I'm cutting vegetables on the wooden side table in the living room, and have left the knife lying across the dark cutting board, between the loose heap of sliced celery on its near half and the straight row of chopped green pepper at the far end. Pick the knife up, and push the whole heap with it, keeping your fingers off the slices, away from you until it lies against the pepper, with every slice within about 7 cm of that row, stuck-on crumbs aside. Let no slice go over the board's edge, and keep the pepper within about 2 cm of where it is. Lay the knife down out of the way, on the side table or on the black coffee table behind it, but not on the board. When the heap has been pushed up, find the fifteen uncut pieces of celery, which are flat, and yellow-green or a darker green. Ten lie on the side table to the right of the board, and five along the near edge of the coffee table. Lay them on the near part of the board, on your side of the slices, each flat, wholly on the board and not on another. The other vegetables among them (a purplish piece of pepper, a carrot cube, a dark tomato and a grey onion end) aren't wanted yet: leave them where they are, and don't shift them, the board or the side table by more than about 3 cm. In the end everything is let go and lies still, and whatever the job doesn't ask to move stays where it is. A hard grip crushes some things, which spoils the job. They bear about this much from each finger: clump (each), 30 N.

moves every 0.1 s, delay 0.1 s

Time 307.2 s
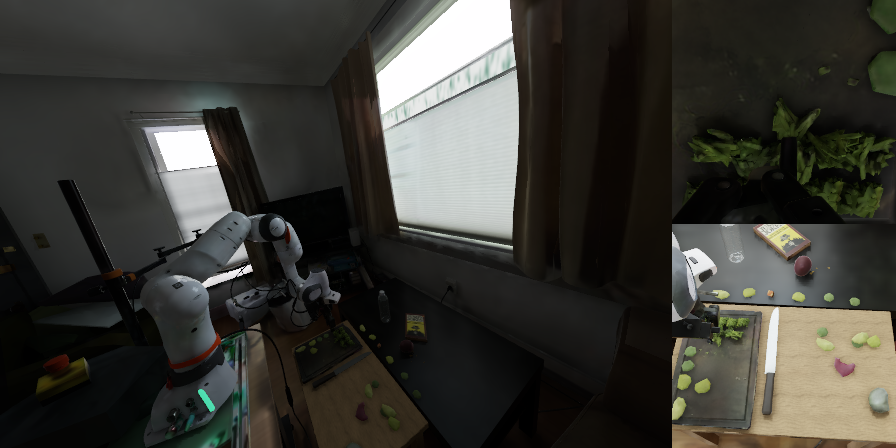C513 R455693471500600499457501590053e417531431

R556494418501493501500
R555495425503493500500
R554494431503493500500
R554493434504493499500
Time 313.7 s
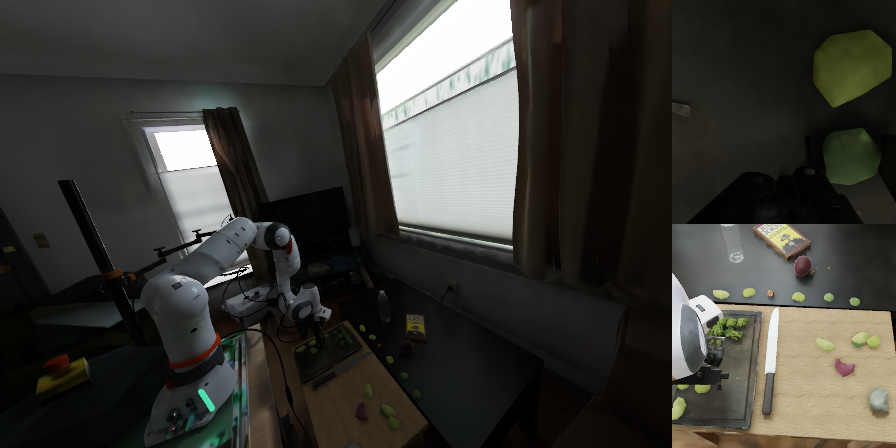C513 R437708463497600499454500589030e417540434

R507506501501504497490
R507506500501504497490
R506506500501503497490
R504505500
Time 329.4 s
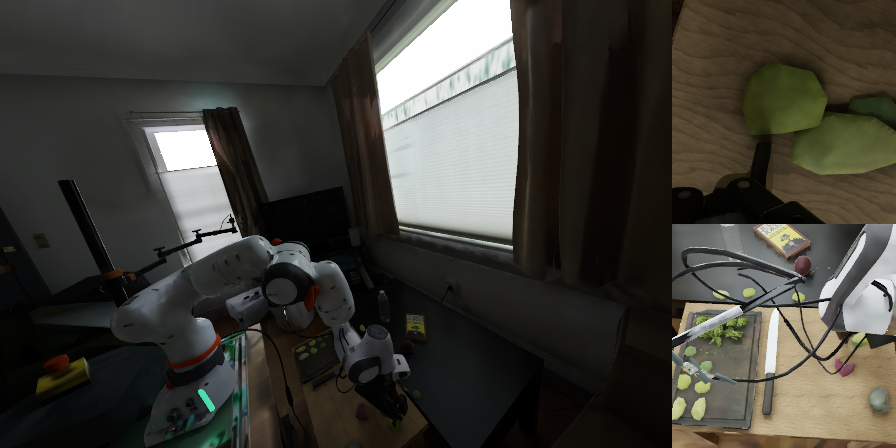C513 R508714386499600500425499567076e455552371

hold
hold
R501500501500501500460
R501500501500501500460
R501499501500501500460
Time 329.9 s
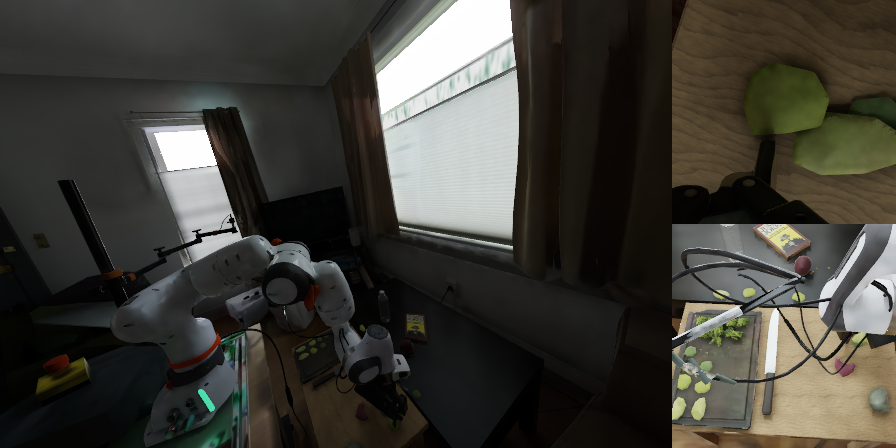C513 R508714386499600500425500566063e455552371

R500500501500501500460
R499500500500501500460
R499501499500501500460
R498490498500500500460
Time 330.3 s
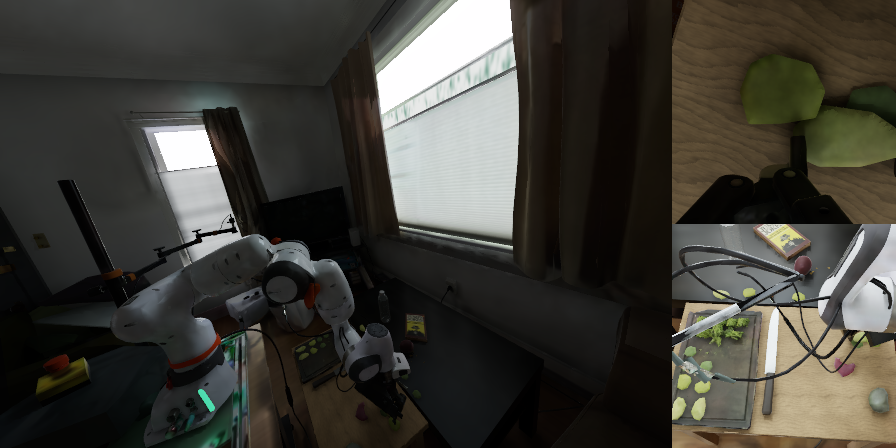C513 R508713387500600500425500567042e454550372

R498478496500500500460
R486460501500497501464
R473446506500493501473
R446455519500484502483
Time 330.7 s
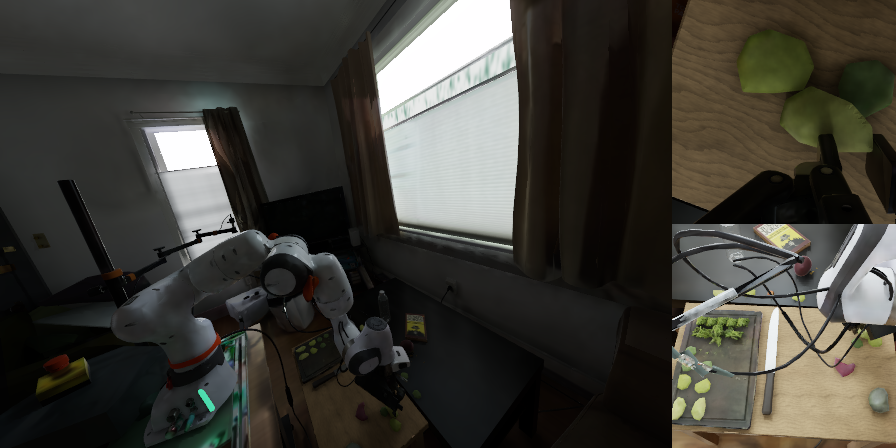C513 R510707389501600500425501566013e454545373

R420468533500476504492
R404480543500471504500
R401486545500468504500
R404486543500467503500
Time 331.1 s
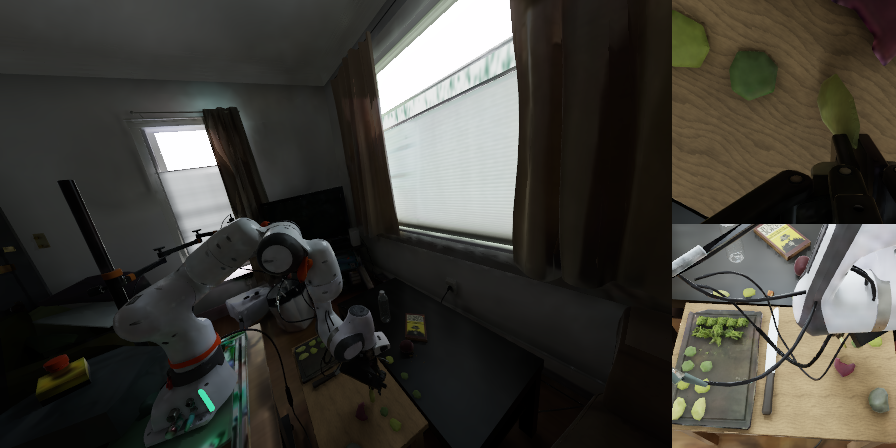C513 R488701402498600501411498546004e450535383

R408485541500467502497
R412484540500467502497
R413484540500467502497
R414484541500467502497
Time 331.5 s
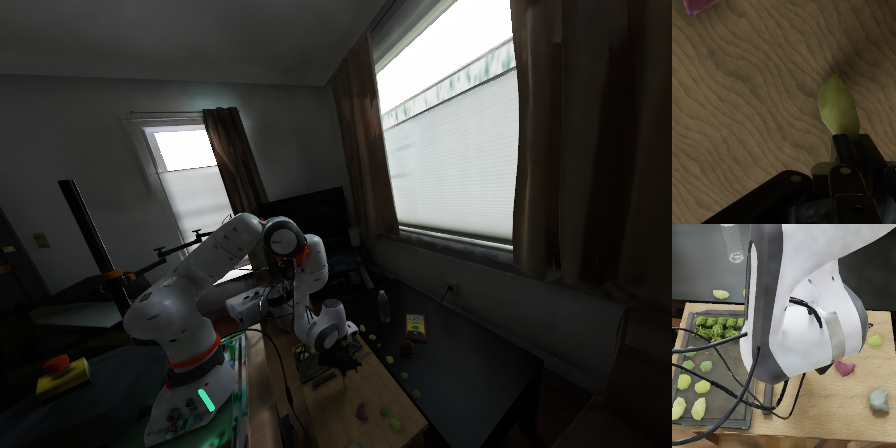C513 R465701416496600500402496520004e445533398

R415485541500467502497
R415485541499467502497
R416486540499467502497
R420495538499469502497
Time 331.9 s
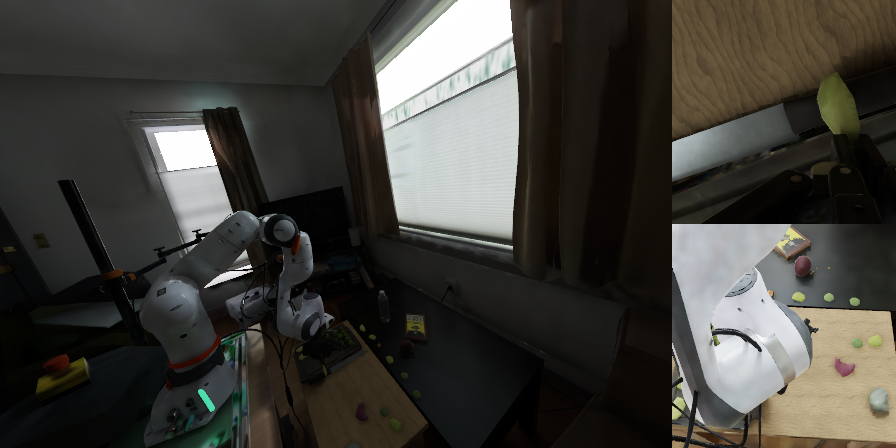C513 R439700433495600498401495485004e431531419

R421506536500471503497
R446519522500480502497
R468531509501488502497
R486534500501494502497
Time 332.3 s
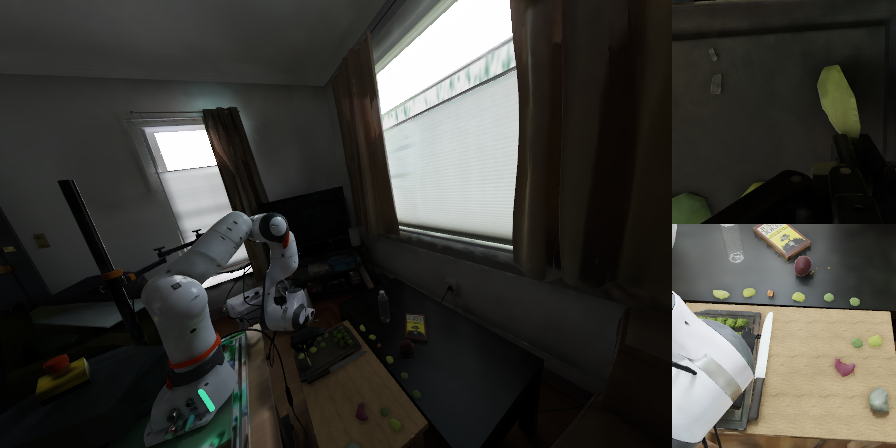C513 R421701444495600496408494462004e418533431

R493535494500497502497
R497530488
R498524483497499502498
R498519482497499502498
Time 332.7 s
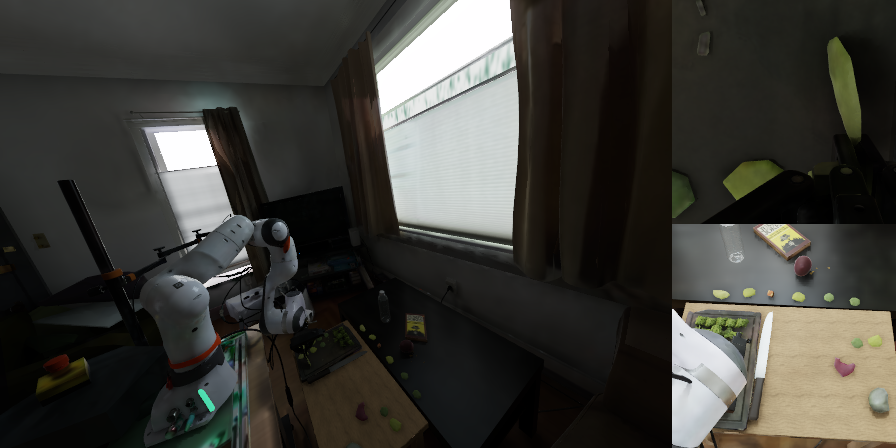C513 R420706447495600498408495460003e417538434

R498514483497499502498
R498511485
R497508486
R497506489
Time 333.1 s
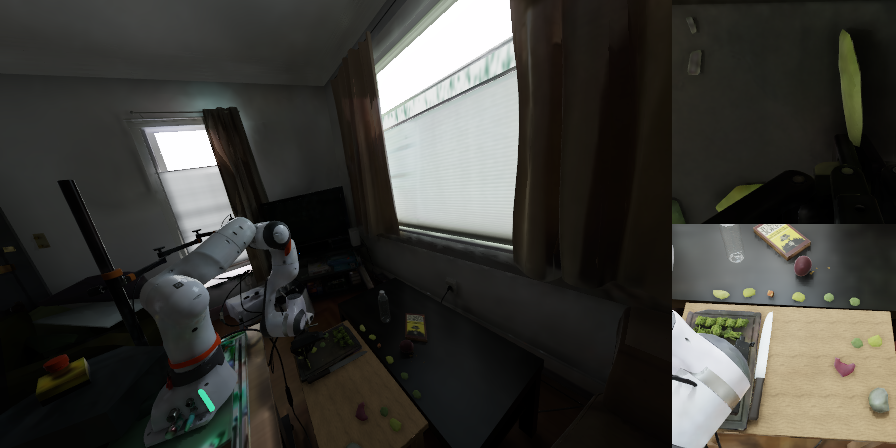C513 R420709445495600497408494460002e417540434

R498504493
R498501497
hold
hold
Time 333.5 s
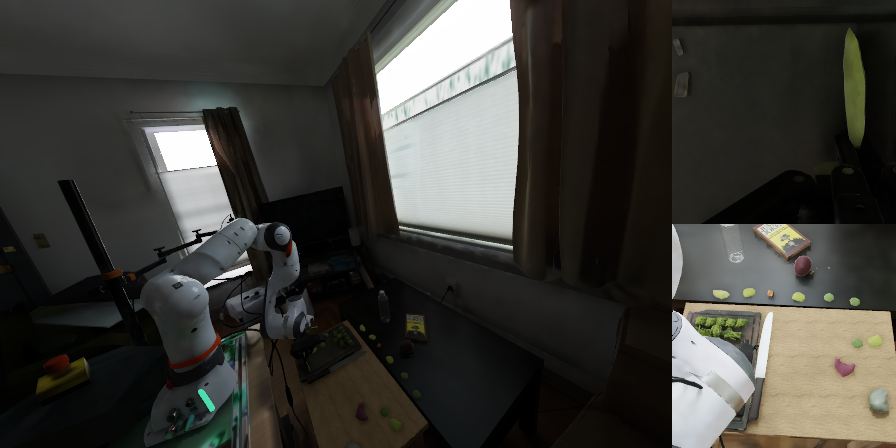C513 R419710443494600496409493460002e419541433

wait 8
R498498500499500502499
R498496500498500505499
R496495499496500509499
R494494498494500512499
R490493496493500515499
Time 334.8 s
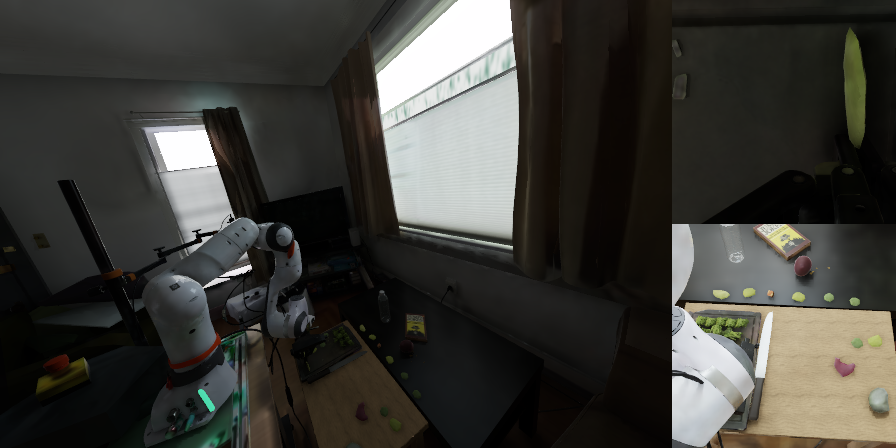C513 R419710443488599494409487461002e425541428

R487494495492499517499
R486494496493499516499
R487495500495498514499
R492495505497498510499
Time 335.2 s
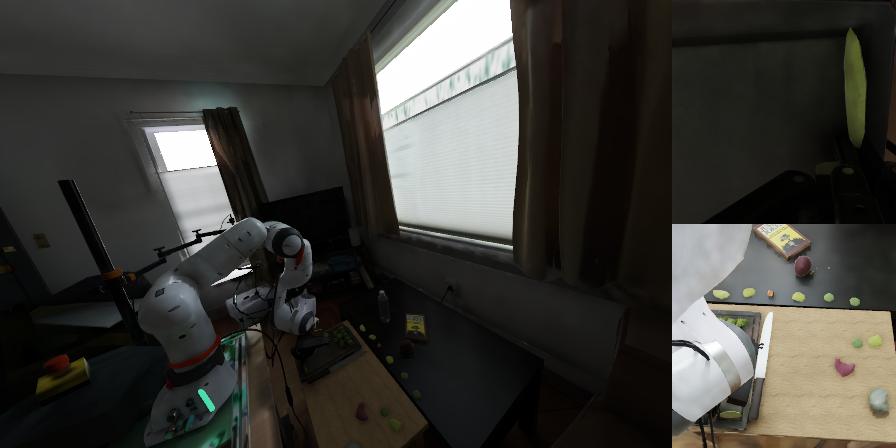C513 R416710440473595487412470463002e436541417

R495495507498498507499
R498495508499498503499
R499495507
R499495507
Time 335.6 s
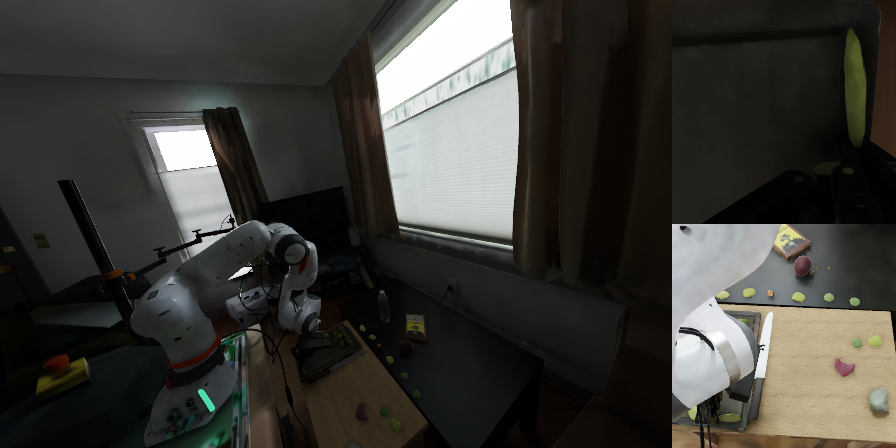C513 R414710439465593485415462464002e441543411

R499495507
R500495506
R502496503
R503497500
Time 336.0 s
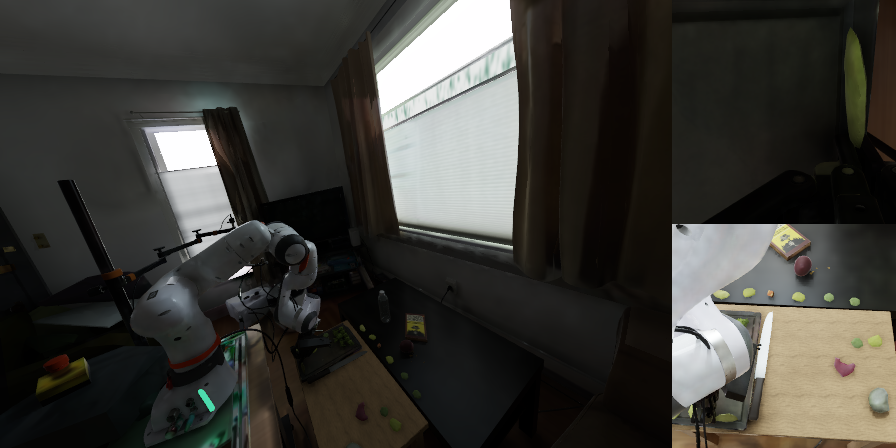C513 R413709441465592485415462463002e441543411

R503497499
R503497498
R502497498
R502497498
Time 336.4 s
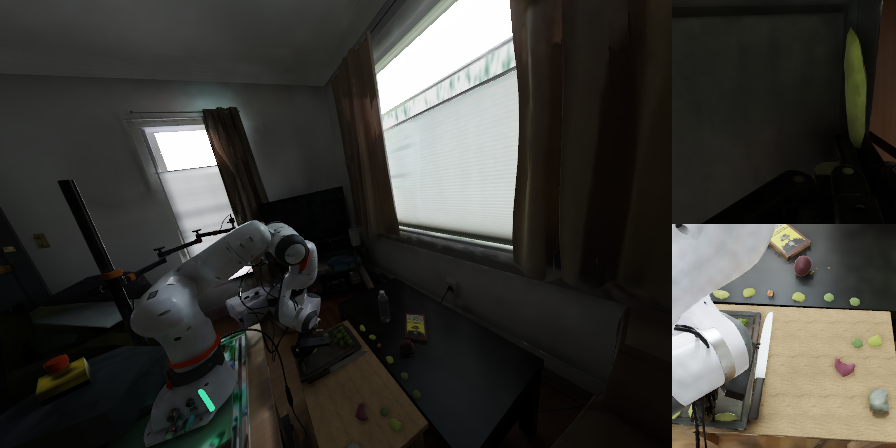C513 R413709441465592485416462462002e441543411

R502497498
R501498498
R500499498
R499499498
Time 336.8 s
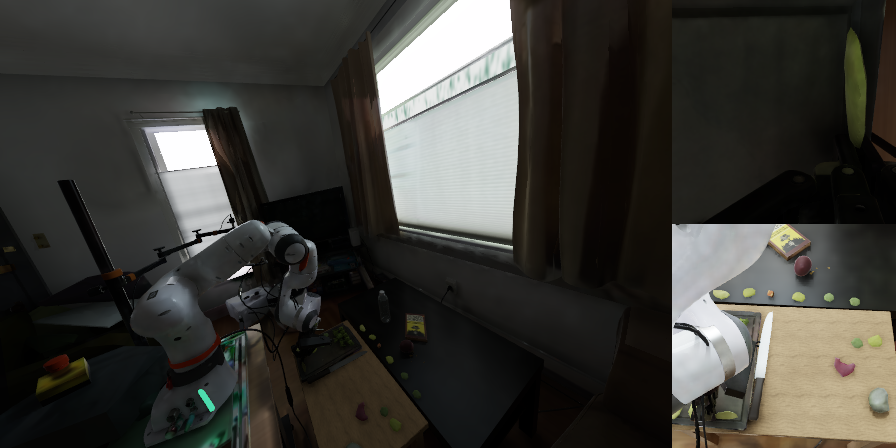C513 R414709441466593484416462462002e441542411

R499499498
R499499498
hold
hold
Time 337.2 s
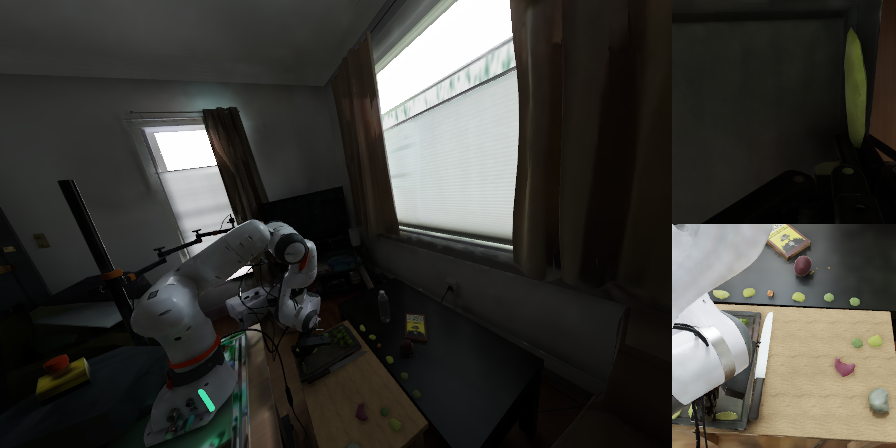C513 R414708441466593484415462462002e441542411

hold
hold
hold
R500500501500500500514
R500500501500500500511
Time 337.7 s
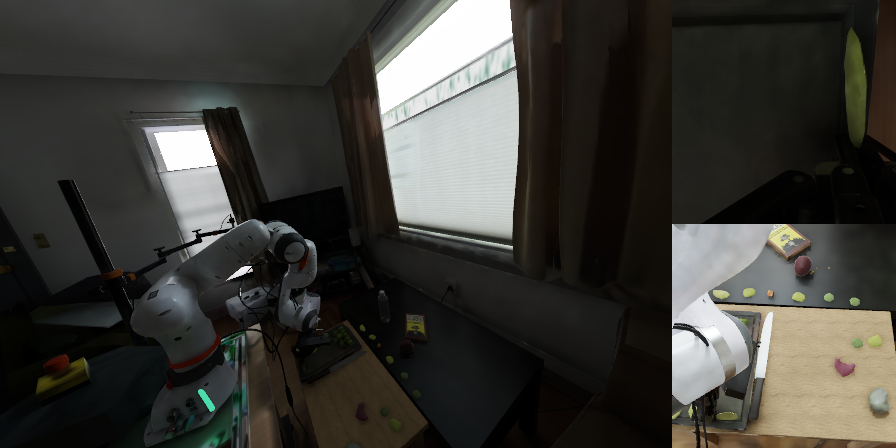C513 R414708441466593484415462462003e441542411

R500491505500500500510
R501481509
R508468512501509498500
R514458513502517496500
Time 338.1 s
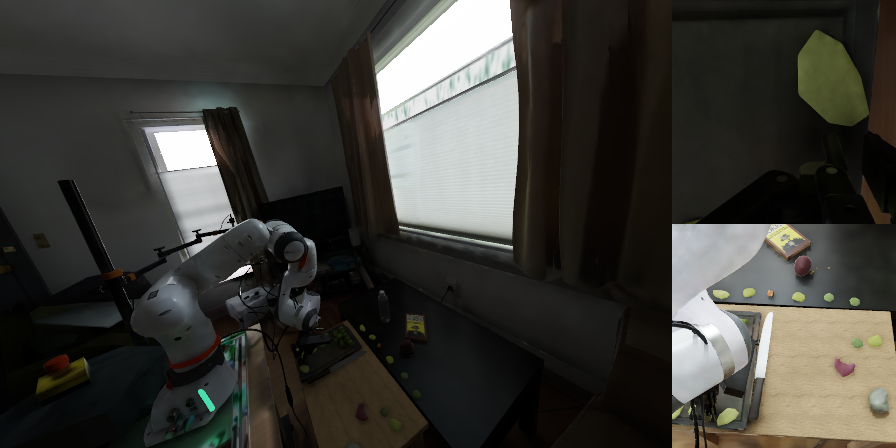C513 R415706443467593485414464463014e440538411

R522459505502531493500
R528463499504541490500
R530476488503548489522
R530487481502552489522
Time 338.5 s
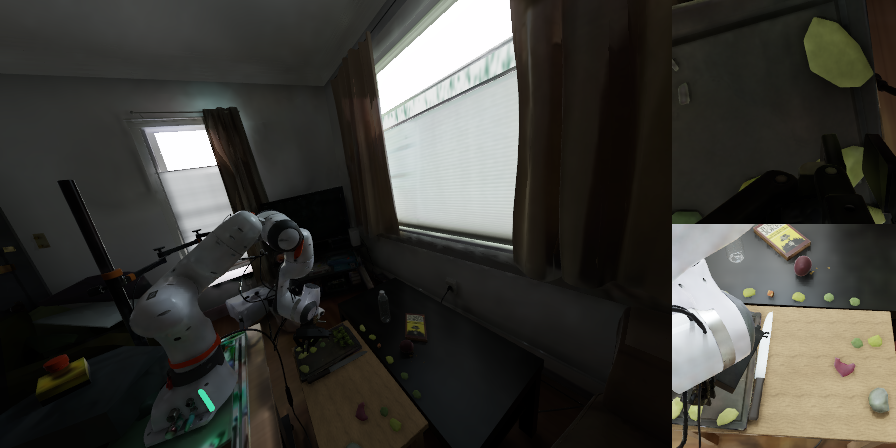C513 R424696444474596496404474494017e438530409

R529495478500553490519
R530500479498553490510
R531501481496553490500
R532502482494553490500
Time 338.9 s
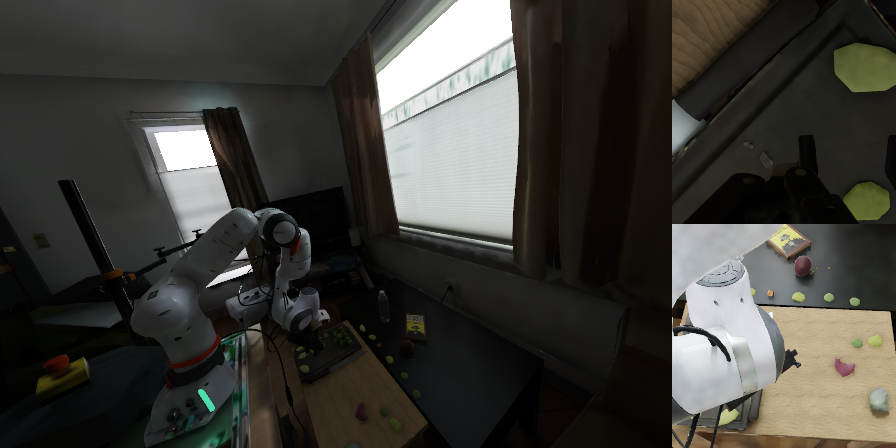C513 R433695437485599506413483547037e437527409

R532502483493552490500
R532502482492551491500
R528509484493544492500
R525516485493538494500
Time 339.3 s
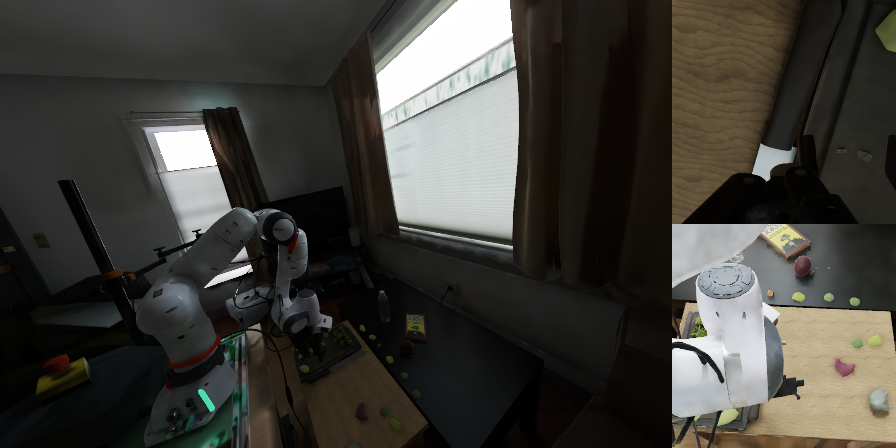C513 R441695431496600503447495585037e434527414

R518523491496525496500
R512530495498514498500
R507528497499507499500
R506524497499504499500
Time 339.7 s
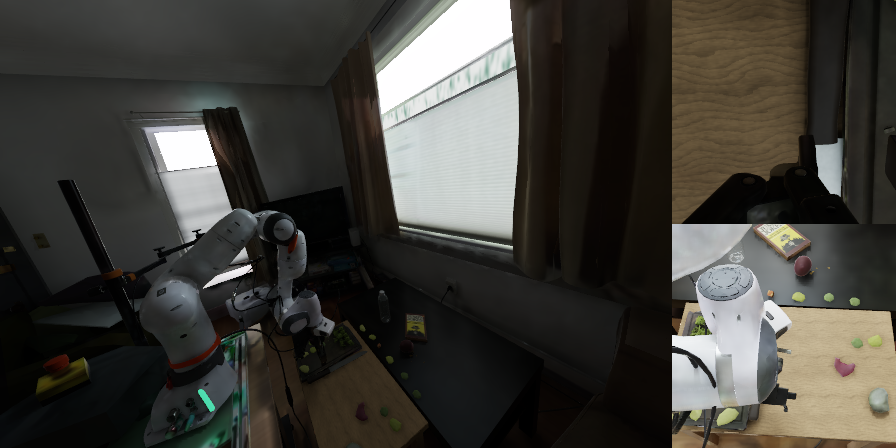C513 R445698429499600500463499593037e432529417

R505518498500503499500
R505514499
R505511499
R504511499
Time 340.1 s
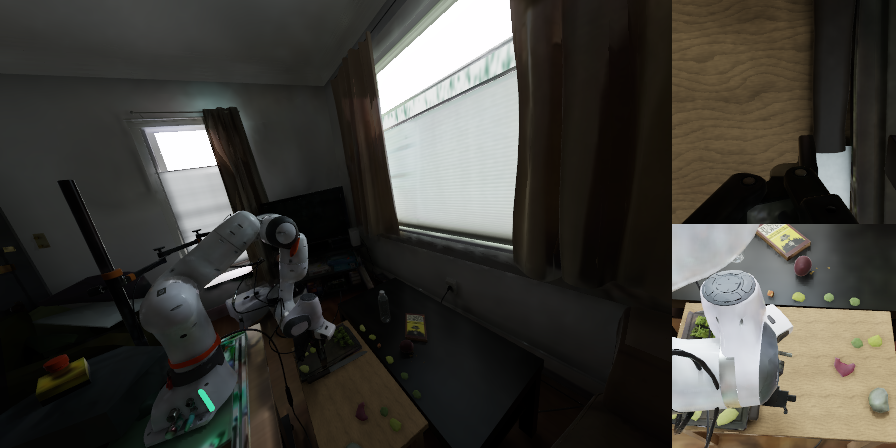C513 R445700429498600500465500594037e433532417

R503510499
R501508500
R500505500
hold
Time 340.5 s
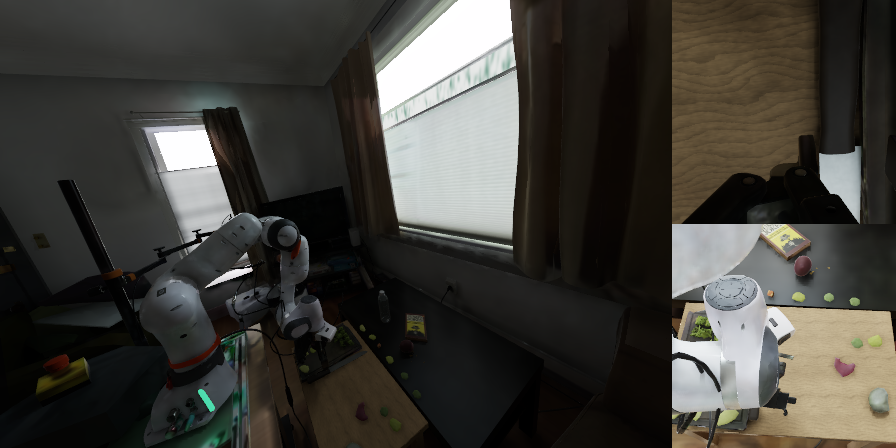C513 R446703428500600500467500594037e434535418

hold
R500497501
R500497501
R500497500
